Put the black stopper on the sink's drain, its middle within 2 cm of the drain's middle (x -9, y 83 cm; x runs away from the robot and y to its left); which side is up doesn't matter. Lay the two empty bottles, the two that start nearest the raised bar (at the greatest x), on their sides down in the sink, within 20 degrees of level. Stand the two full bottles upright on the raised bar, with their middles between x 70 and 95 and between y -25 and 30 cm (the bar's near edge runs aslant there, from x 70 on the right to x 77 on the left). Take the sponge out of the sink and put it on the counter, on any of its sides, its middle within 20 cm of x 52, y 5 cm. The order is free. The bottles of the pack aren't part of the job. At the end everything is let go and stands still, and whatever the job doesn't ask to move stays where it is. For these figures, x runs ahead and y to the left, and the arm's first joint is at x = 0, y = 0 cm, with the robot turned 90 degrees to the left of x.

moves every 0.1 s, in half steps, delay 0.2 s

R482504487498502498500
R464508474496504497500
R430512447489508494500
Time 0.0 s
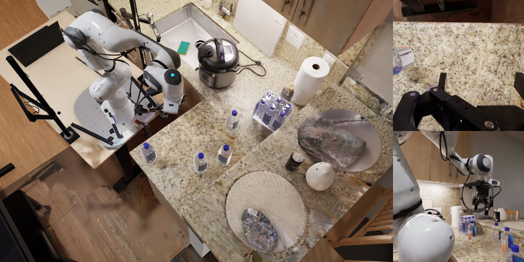C562 R473840453493599513576497565088e379759513

R403516429484512489500
R380518417474514485500
R368520415469514480500
R367522421465514480500
R371524425461514477500
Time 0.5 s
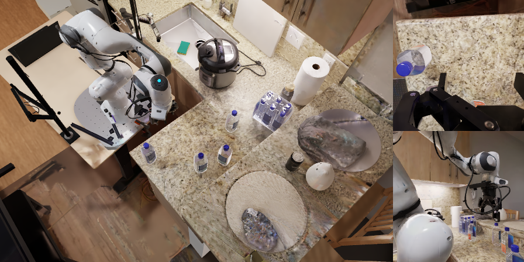C562 R458843440498600505582499557088e373762520

R387528436463512479500
R402532445467510482500
R429534462474506485500
R452536470479502490500
R473526481487500494500
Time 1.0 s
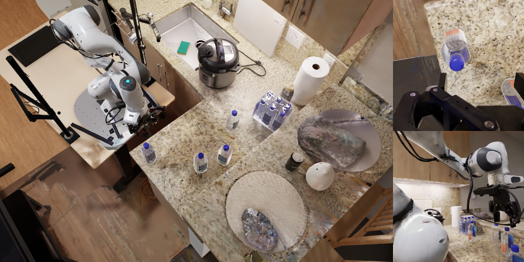C562 R439847428508599487587499550088e363769533

R484516487492498497500
R490506490494498499500
R492500488
R492498488
R491498490
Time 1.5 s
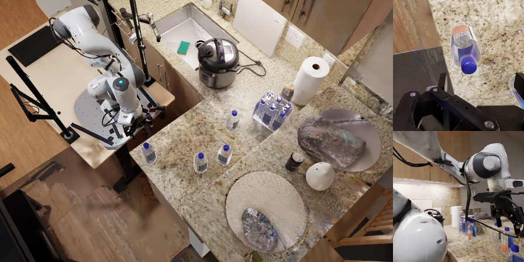C562 R435851426512598481588499548088e361772537

R491500492
R493500495
R496500497
hold
hold
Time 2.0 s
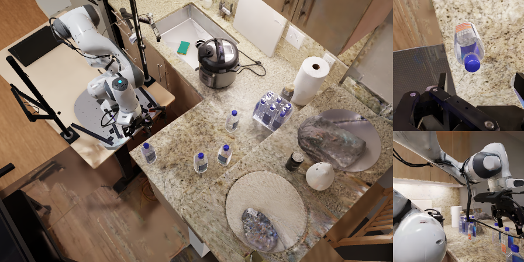C562 R434851425512597479587500549088e361773538

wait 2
R508526489
R514552478
R515576474
R515590474
R512586476
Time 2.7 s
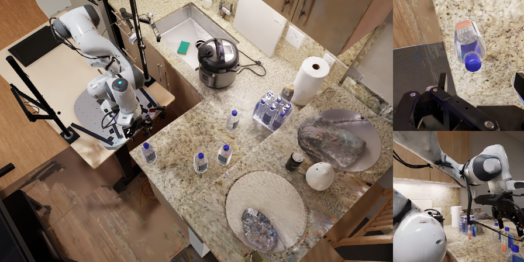C562 R435855423513597478587500549088e362771536

R512576480
R509556483
R507542485
R506524489
R503514492
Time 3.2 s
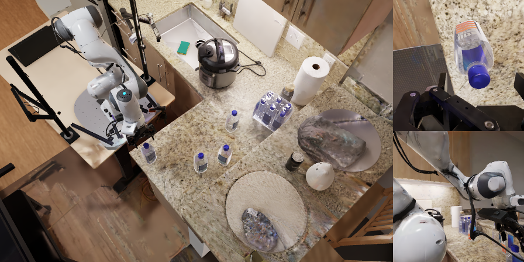C562 R437868420512597478587500549088e367766529

R503508494502500500460
R503504494502500500460
R503504496502500500460
R503504496502500500460
R505504497502500500460
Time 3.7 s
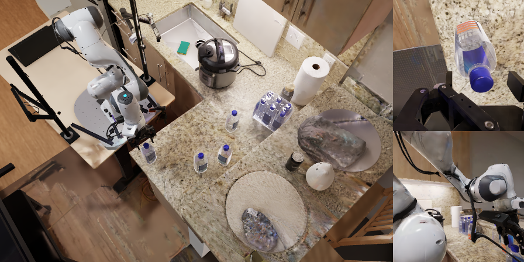C562 R437869420512597479587500549069e368765527

R505502497502500500460
R505500497502500500460
R505498497500500500467
R504498499500500500471
R504498499500500500471
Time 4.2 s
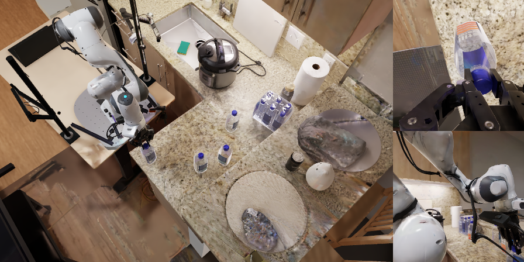C562 R437870419512597479587500549028e369764526

R504498501500500500471
R504498501
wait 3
R502470500
R500444500
R500410500
R500382500
R500398502
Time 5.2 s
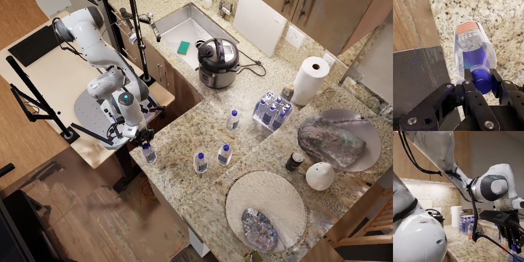C562 R437868419511597480587500549028e369764526

R501426506
R500458510
R498476512
R498480512
R498480510
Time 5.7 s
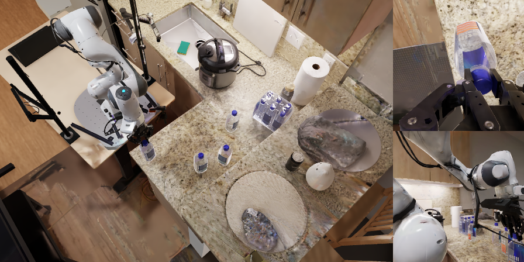C562 R438857418511597480587500549028e366766529

R501480508
R501482506
R501488504
R500496502
hold
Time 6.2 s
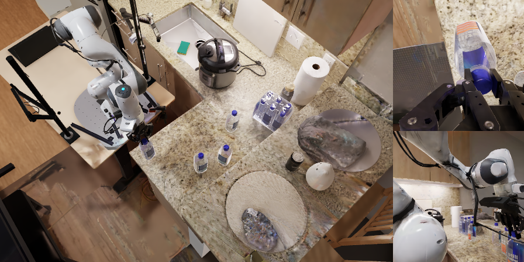C562 R437855419512597479587500550028e365767531

R498504498
R498504498
R498504498
R519494481
R543482465
R577462438502498502490
R606450417
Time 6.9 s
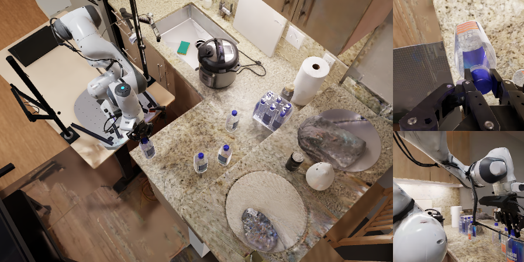C562 R439853419512597479587500549028e367766529

R628444402
R640446394504496503490
R644450391504496503490
R644454391504496503490
R644458391504494503490
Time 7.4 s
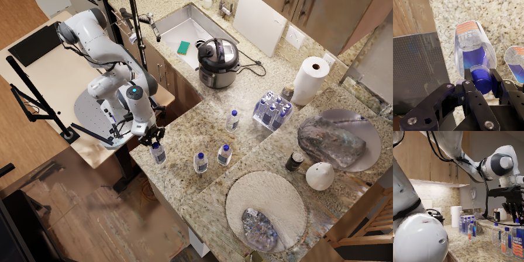C562 R456843407513597478586500551028e377761516

R645458389504494503490
R645462389504494503490
R647464387504494503490
R647470385504492503490
R650472383502492502490
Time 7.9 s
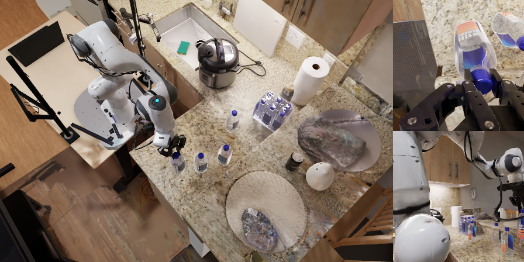C562 R480835390514597479584499554028e395758495

R650478383502490502490
R650480382500490502490
R643488386499490504490
R637494389499488504490
R618514402498490502490
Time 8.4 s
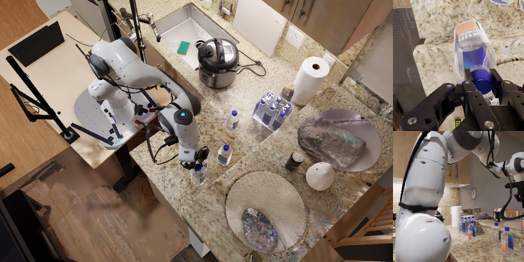C562 R506830373515597481582499557028e414766475

R605524410496490499490
R573528431494492499490
R545538453496492501490
R523534470496492501490
R514524480496494501490
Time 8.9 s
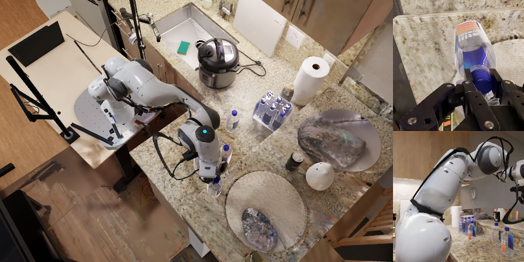C562 R524837360514597483580498559028e430781459

R509508483494494501490
R509498483494494499490
R509500485494494499490
R509500485494494499490
R509500485494494499490
R509498485494494499490
R507498485494494499490
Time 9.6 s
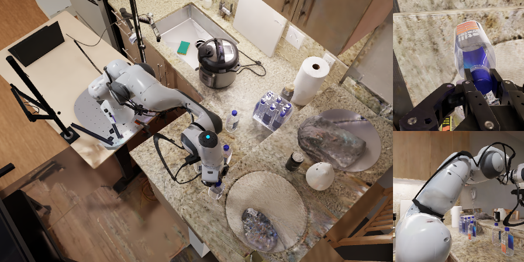C562 R524840360514598484580499560028e432784457

R506498487
R502498490
R501500494
hold
hold
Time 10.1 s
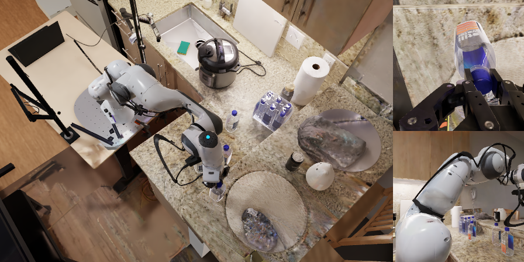C562 R525840358515597482578500562028e432784457

hold
hold
hold
R498500500500502500528
R498502500500502500528
R497474508500500500530
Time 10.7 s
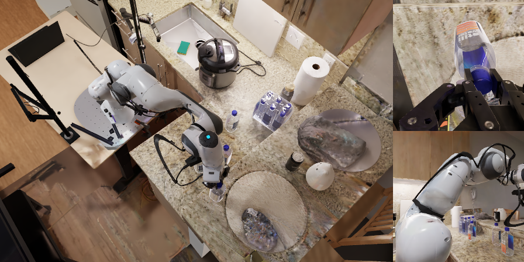C562 R526840358515597481578500562028e433784457

R491452519502500500522
R495446566504492503540
R495448611505484505532
R504472657505474507529
R505498687507470507522
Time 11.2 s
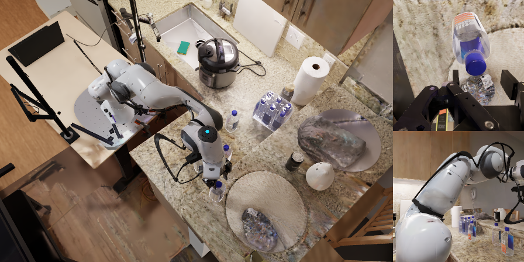C562 R528831359518596479577500564062e432783459

R502522701505466507512
R498538703503464507500
R492548700501464506500
R489552697499464506500
R487554695497462504500
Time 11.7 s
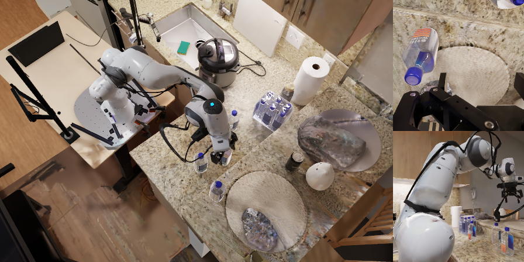C562 R537826391522596484562499579088e425771473

R487556693498462502500
R486558692498462500500
R484562692496462497500
R482566690497460493500
R480568687495460491500
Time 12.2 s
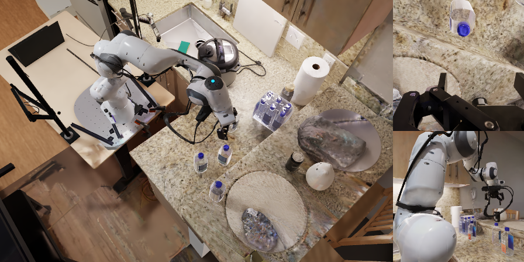C562 R543831424528595488542499591088e417763486

R479574681495460491500
R478578677493462491500
R478582654493466491500
R477584634493470491500
R476582593495478495500
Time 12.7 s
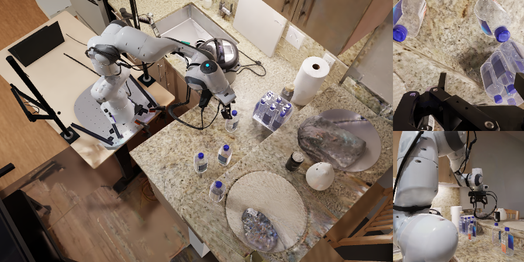C562 R548839457540592495518498598088e411760494

R477580563494484497500
R474562536496490501500
R474548524497494504500
R475536518
R475532516
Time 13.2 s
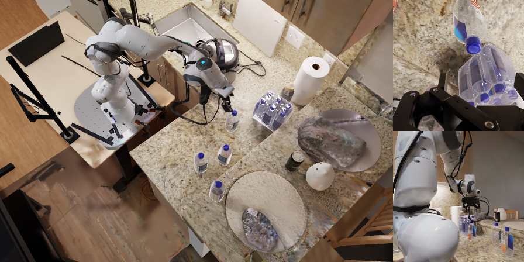C562 R549846467544590496510499600088e409760497

R475532516
R475532518
R477528516
R482518511
R487506504
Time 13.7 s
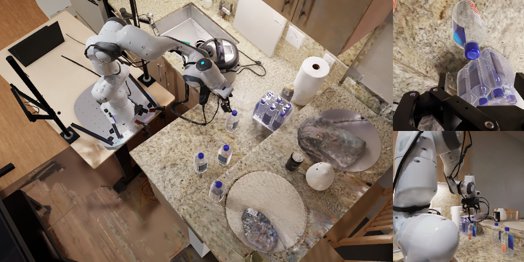C562 R548849468543590497509500600088e409760497

R492496499
R495494495
R499494496
hold
hold
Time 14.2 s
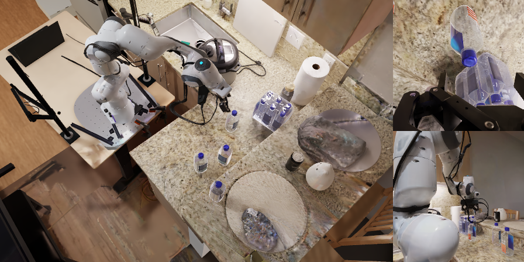C562 R546851470543590497508500600088e408759498

hold
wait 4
R511530494
R522558490
R522556490
R534568490
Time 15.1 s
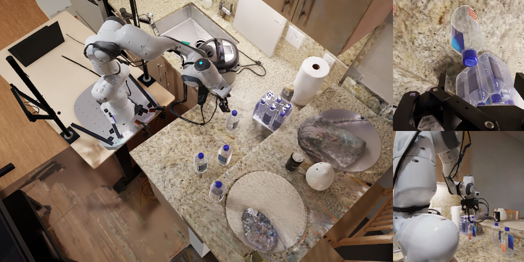C562 R546852469542591497508500600088e410760497

R542574489
R544570491
R546566492
R544550493
R541534495
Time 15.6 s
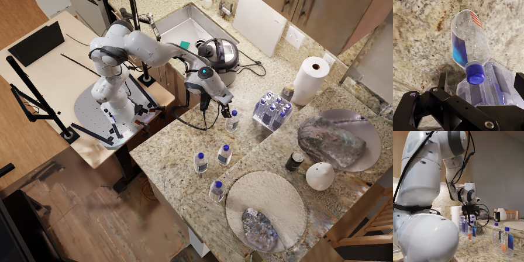C562 R549866468541591498508499600088e417762493

R535518498
R529506499
R524500500499502496460
R522498500499502496460
R520498499499502496460
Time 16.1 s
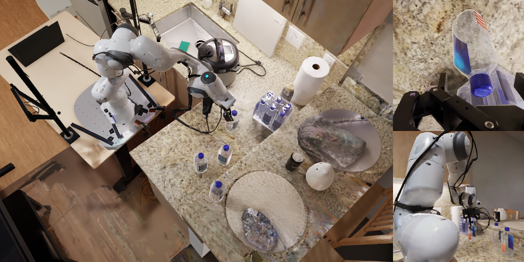C562 R552870467541591498507499600086e421764491

R518500499498502498460
R516500501498502498460
R514502500500504500460
R508502501500502500460
R504502503500502500467
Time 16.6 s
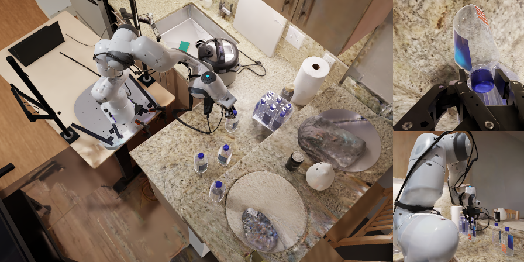C562 R554870467543590497507500600033e422764491

R500502500500502500471
R500502500500500500471
R500502500500500500471
hold
hold
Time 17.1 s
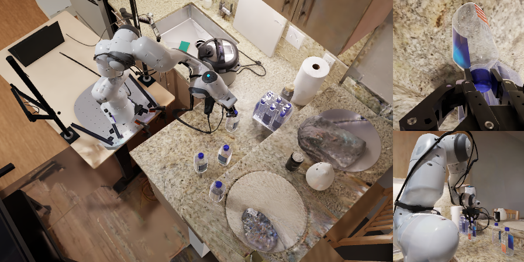C562 R554870467543590497508500600029e423765490

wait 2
R498474500
R498446500
R498414500
R498382500
R496390499
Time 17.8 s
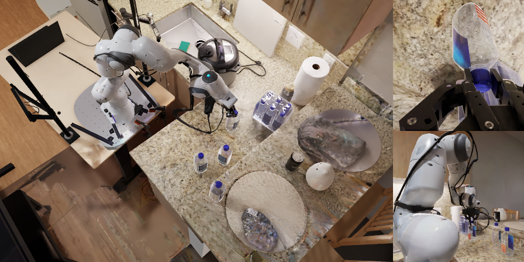C562 R555869467542590497508500600029e422764491

R492410501
R486438502
R486458502
R486466502
R487466502
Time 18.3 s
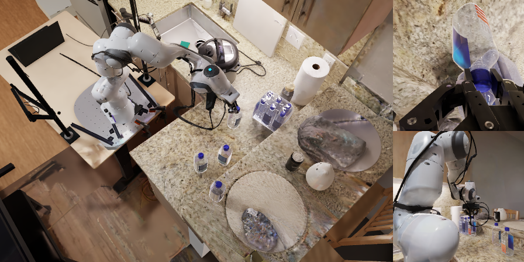C562 R556859467543590496507501600029e419763492

R488466500
R490472500
R492482499
R496496497
R498506498
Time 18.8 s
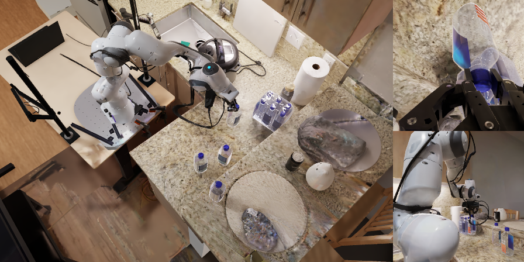C562 R554854468543590497509500600029e417762493

R500510498
R500510500
R502508500
R504506501
R506504501
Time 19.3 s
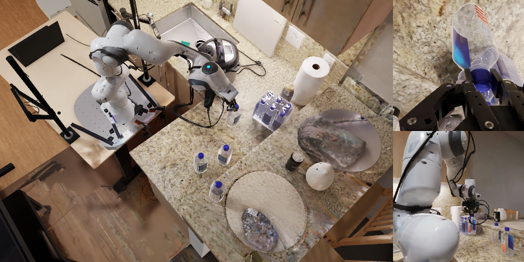C562 R554854467542590496509500600029e416762494

R506502501
R506500501
R506500499
R506498499
R517480474500502498490
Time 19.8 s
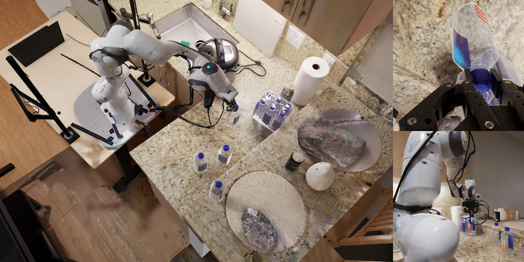C562 R554855468542591497508500600029e417762493

R526462452500504498490
R541434416500508500490
R549416391500512502490
R554408371500516502490
R558408360500518502490
R562420352499520504490
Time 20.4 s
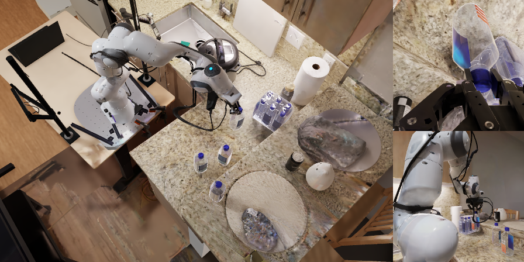C562 R558846456544590495513499599029e418763491

R565432347499522506490
R568450341501524506490
R572462338501528506490
R572478342501528506490
R573490348499528504490
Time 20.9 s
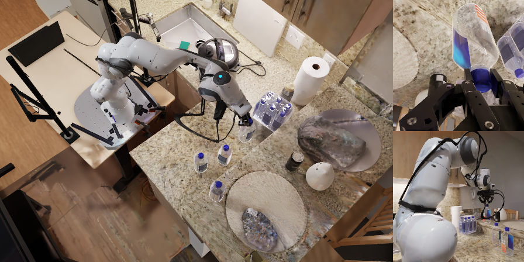C562 R567830426544589490524499597029e429771480

R564516373499524504490
R557536394499522504490
R542550432499518504490
R531556463499514504490
R519544483497510504490
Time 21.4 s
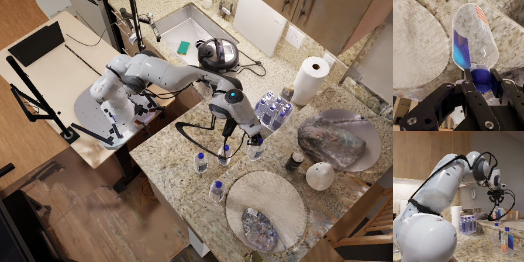C562 R576834404542590486535498594029e441783470

R514528492495508503490
R511508496496508501490
R507500497495508503490
R507500497495508503490
R507500497495508503490
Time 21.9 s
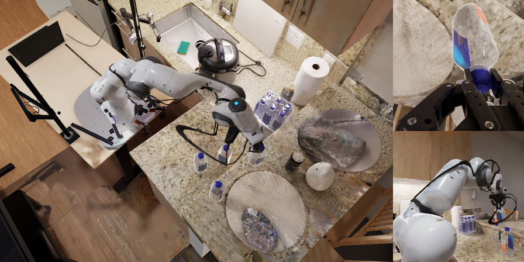C562 R577840402541590487535498593029e445788467

R507500497495508503490
R507500497495508503490
R508500499496506501490
R506500501
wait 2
R498500498
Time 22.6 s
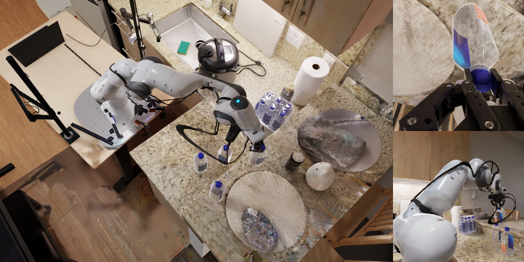C562 R579840402540590484538500592029e446789468

R496500497
hold
hold
hold
hold
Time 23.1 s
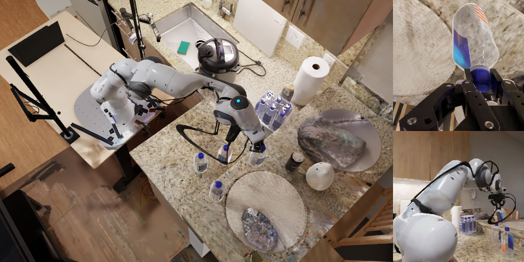C562 R578840401540590483539500592029e446789468

R500500502500500500527
R500502502500500500527
R489476506500500500529
R476458512502500500521
R439446538505508497540
R404440563507516493531
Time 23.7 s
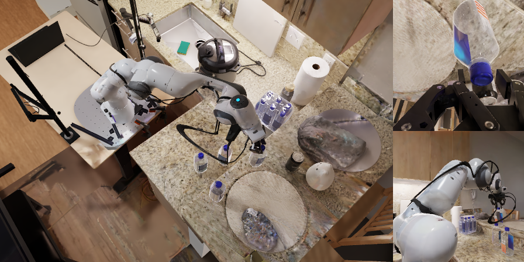C562 R579837401541589482539500592051e445787469

R367460591512526488530
R339484613515532482521
R316516625516540480512
R294556635517544485500
R283616642516550491500
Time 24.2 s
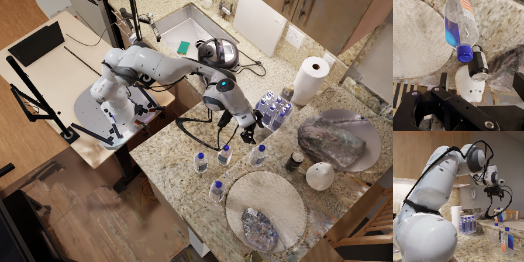C562 R569815411553581476551492586088e428771479

R285656644513554494500
R310682626504556501500
R340678605497554504500
R385646568485552504500
R419618537479550505500
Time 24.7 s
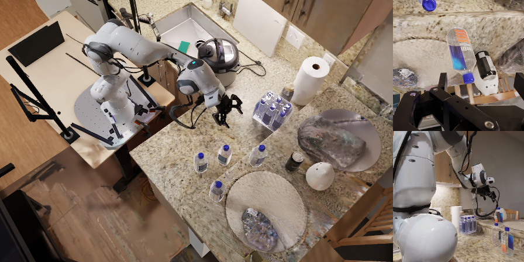C562 R545824429552577463572484567088e406759495

R447606511475546504500
R464604496474544508500
R478600484476538508500
R494598477478534508500
R505586470483524507500
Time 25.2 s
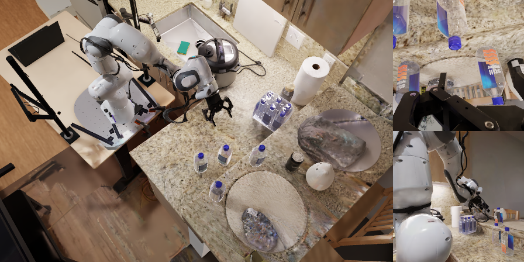C562 R534843436535569437590494543088e405759500

R512578466489518506500
R509560473495512505500
R501546482499508506500
R495532493499504506500
R490526498499502506500
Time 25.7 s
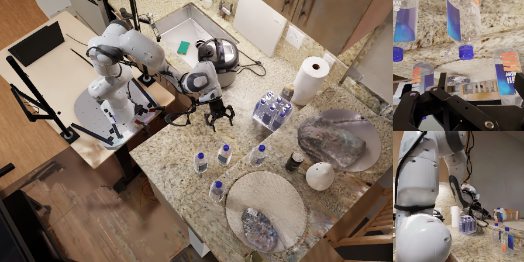C562 R537853431527564428594497533088e412761494

R487524502499502506500
R486526502501502508500
R487524502501500506500
R490520500
R490512500
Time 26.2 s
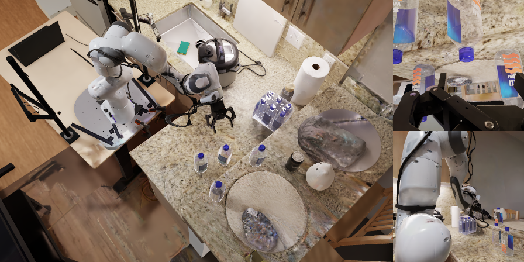C562 R537854431525564427595499532088e414761492

R492506501
R494500501
R498498502
R498496502
R498496502
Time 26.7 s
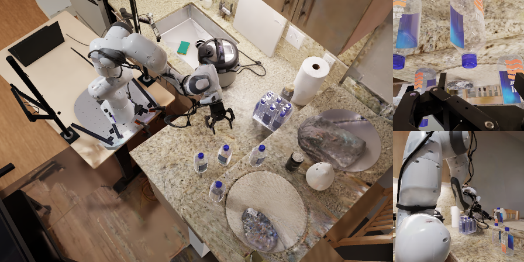C562 R536856431524565428595500532088e415762491

R498496502
R498496500
R498494500
R498496500
R498496500
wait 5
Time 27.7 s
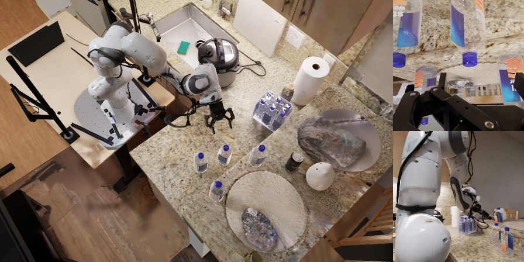C562 R535856431525564427595500532088e414761491

R506520477
R508538453
R510538453
R520554445
R530562442
R540562444503504494500
R544560445503504494500
